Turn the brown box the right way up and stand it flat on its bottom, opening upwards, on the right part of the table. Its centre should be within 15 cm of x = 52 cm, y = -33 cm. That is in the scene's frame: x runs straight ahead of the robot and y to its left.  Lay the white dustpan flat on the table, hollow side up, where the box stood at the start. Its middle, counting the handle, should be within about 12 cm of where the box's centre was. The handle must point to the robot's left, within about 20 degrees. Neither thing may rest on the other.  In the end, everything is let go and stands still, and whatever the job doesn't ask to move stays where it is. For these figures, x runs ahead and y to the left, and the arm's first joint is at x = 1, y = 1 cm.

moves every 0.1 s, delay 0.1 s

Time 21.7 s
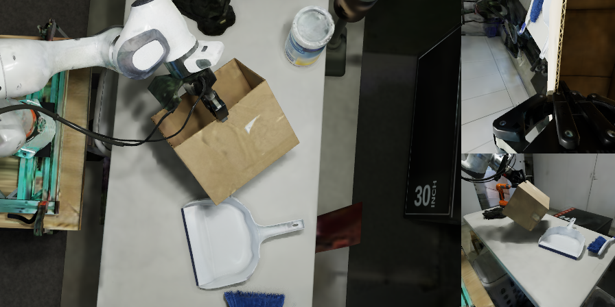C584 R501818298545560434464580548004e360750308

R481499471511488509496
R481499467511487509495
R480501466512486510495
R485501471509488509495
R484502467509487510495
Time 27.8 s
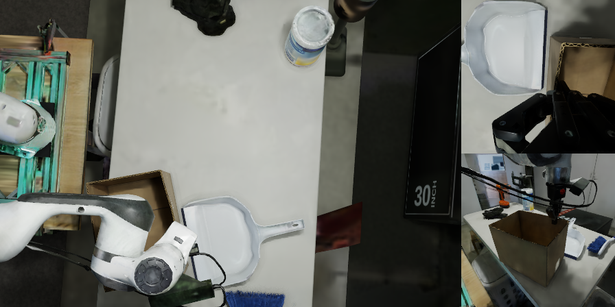C584 R468844223504600505402505478005e353767262

R507490455
R506491456498499500495
R506491455497499501495
R505492459497499501495
R504494462497499501495
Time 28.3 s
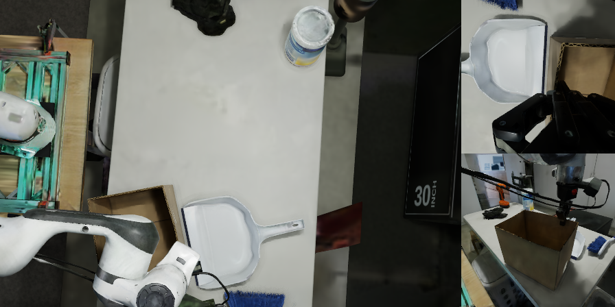C584 R470843214505600507403506478005e357771258

R503495465497499501495
R501496465496500500495
R500496467496500501495
R499496468496500501495
R498499470496500501495
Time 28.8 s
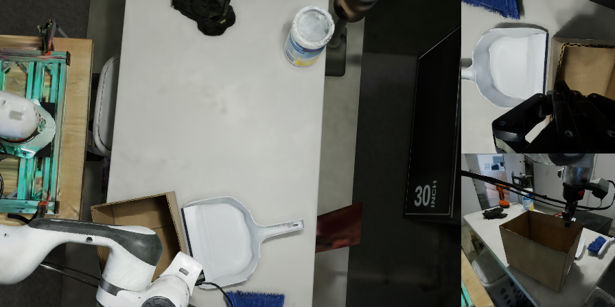C584 R472844209505600508403507478006e359774255

R498501471496500501495
R498504472495500501495
R498504472495500501495
R498504472495500501495
R498504472495500501495
R498504473495500501495
R498504473495500501495
R498504473495500501495
R497504473495500501495
R497504473495500501495
R497504473495500501495
R497504473495500501495
R497504473495500501495
R497504473495500501495
R497504473495500501495
R500500500500500500495
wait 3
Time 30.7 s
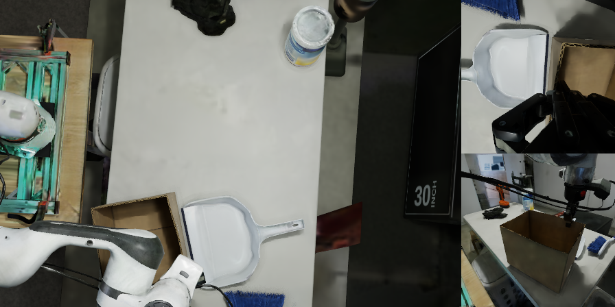C584 R472844209505599509403507478006e360775254

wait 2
R500500498
R500499498500500500540
R500499498500500500540
R500499497500501500540
R501494494499501499540
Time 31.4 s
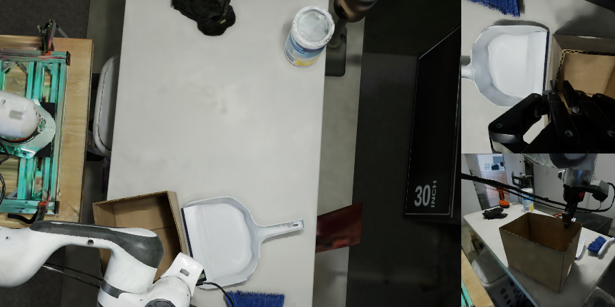C584 R472846210504599510403507477020e360775254

R501490491498502499536
R501489491497502499527
R501490493497502499518
R500492495498501500509
R499495498
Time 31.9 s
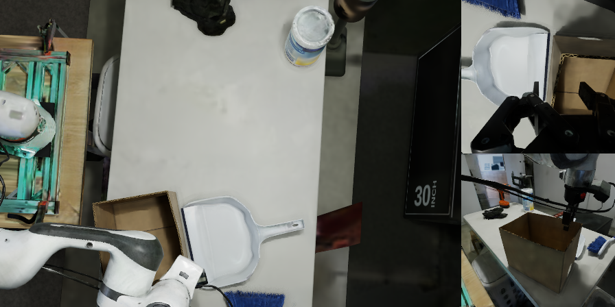C584 R472845209506599510403508478060e360776253

R499497499
hold
hold
hold
R499502501
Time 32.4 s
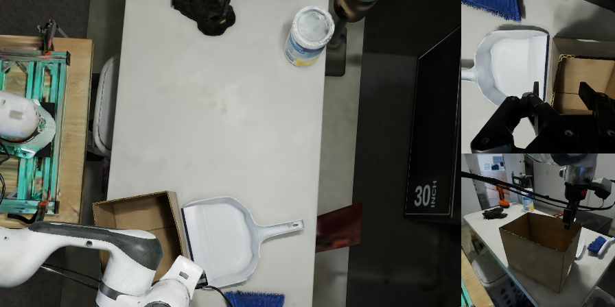C584 R472843208506599509403508478061e360775254

R499502501
R499502501
R499502501
R499502501
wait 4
R502476501500502500500
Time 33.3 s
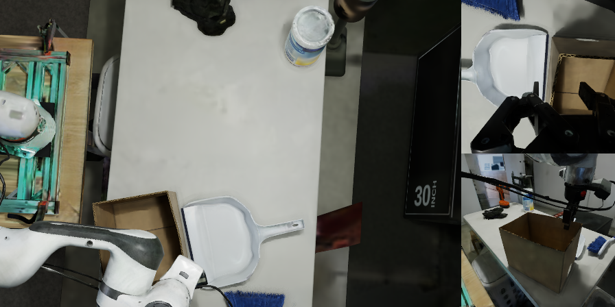C584 R472844208505599509403507478060e360775254

R504452502
R517445507501511499500
R529446514502518499500
R537464518503524499500
R541481519504526499500
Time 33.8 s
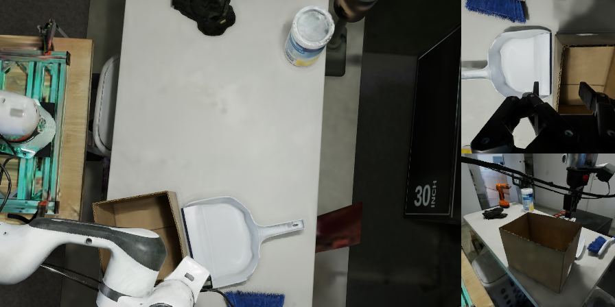C584 R475832209506599509401507486060e363773256

R540495517504527499500
R538503514505528499500
R538508512505529498500
R540511511505529497500
R541515511505529497500
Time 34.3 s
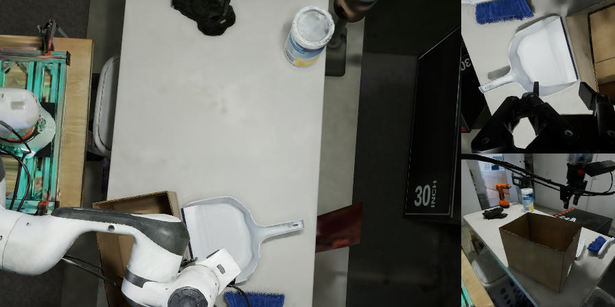C584 R490830218508599509403506522060e374774258

R541518511505529496500
R541521511505528496500
R540523510505528496500
R539525510505529496500
R539526510505529496500
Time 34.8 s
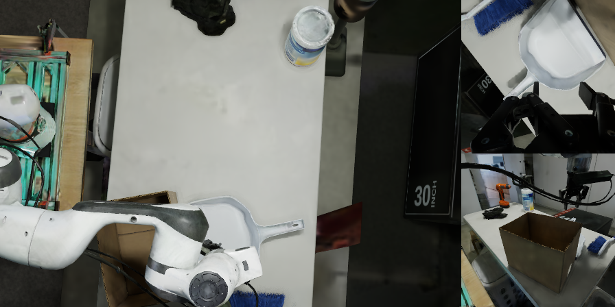C584 R503838223513599509417506555060e382777258

R538528510505529496500
R538529510504528496500
R537530510504528497500
R537530509503528497500
R535529508503527497500
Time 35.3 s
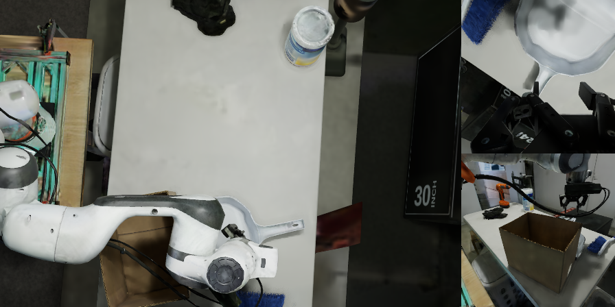C584 R514847228517598509439503579060e388781259

R532525505502524497500
R528521502501520497500
R521513498500514497500
R518510496500512497500
R517508495500510497500
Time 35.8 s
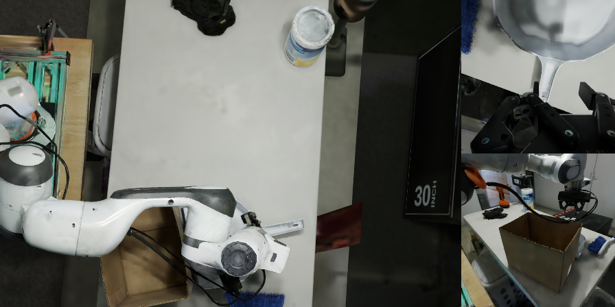C584 R523857233520598508464500593060e394785260

R517509495500510497500
R517509496499509497500
R516509497499508498500
R516509497499507498500
R515508497499507497500
